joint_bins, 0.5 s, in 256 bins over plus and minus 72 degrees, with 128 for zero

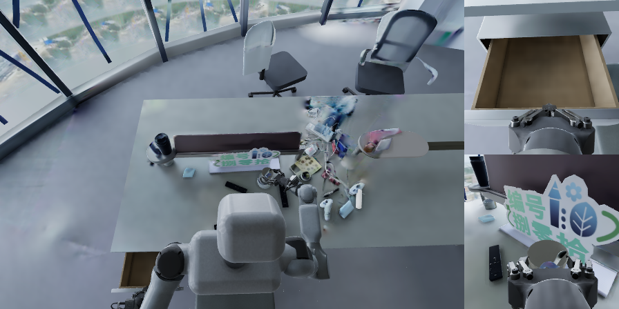R joints 112 -61 -140 97 5 -24 -54, 522 -222 386, 62 60 -50, 69 -72 0, 73. L joints 130 -67 -56 -75 -23 -16 28, -82 509 157, 53 -1 -85, -2 -100 0, 0. Camera -82 6 1701, 49 -1 -87, -2 -100 0

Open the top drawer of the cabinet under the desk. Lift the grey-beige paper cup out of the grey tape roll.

128 129 129 132 129 124 127 188 135 124 122 124 128 126 132 0
